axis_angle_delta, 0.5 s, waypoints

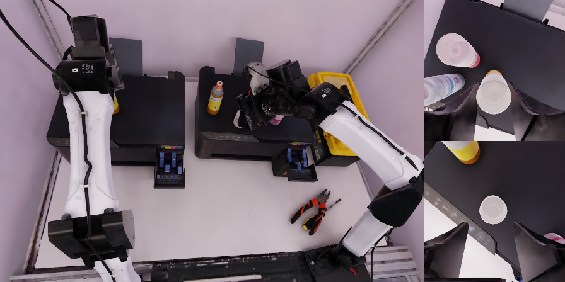R 416 -67 239, 56 32 -76, 50 -87 0, 62. L 507 321 313, 75 14 -64, 20 -98 2, 37. Camera 36 211 821, 46 -22 -86, -20 -97 15

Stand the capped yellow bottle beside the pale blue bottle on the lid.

right rotation: 0.74 0.14 -0.66 0.4
left position: -0.4 -0.2 -3.0; rotation: 0.05 1.00 -0.07 5.5; gripper: 0.0
